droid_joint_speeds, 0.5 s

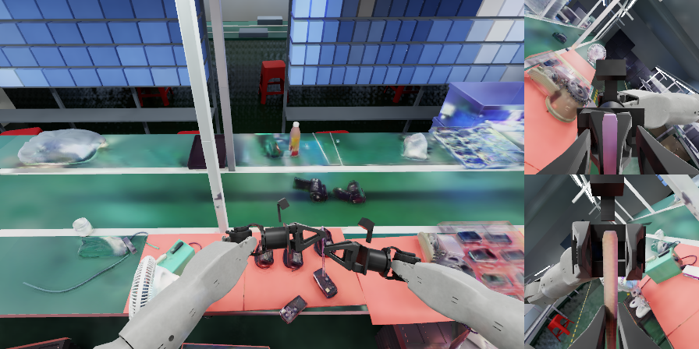R joints -31 -49 61 81 -88 -10 59, 546 -111 264, 15 98 14, 71 -1 -71, 10. L joints 26 24 -44 -80 66 28 47, 574 -89 297, 7 -99 7, -71 0 71, 36. Torso joints -238. Base. Camera 156 58 868, 76 1 -66, 1 -100 0

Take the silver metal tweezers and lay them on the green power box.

[0.00, 0.00, 0.00, 0.00, 0.00, 0.00, 0.01, 0.69, 0.00, -0.01, 0.00, 0.00, -0.01, -0.02, -0.02, 1.00, 0.000, 0.000, 0.000, 0.000]
